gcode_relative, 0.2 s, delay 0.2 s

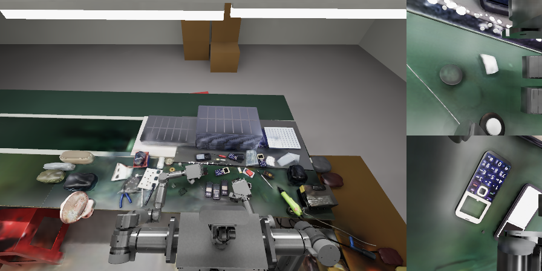R 311 -169 85, -6 -10 -99, -94 35 2, 72, tips -59 -52 145, -81 -136 145, -55 -151 142, -5 -90 64. L 483 112 7, 20 5 -98, 61 -78 8, 44, tips -57 83 128, -63 131 123, -41 158 128, -11 105 33. Camera -84 59 1220, 62 1 -78, 1 -100 -1

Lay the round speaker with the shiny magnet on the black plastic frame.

T1 G91 G1 X0.0 Y0.0 Z0.0 A0.0 B0.0 C0.0 S74.8
T2 G91 G1 X-1.4 Y0.7 Z-6.4
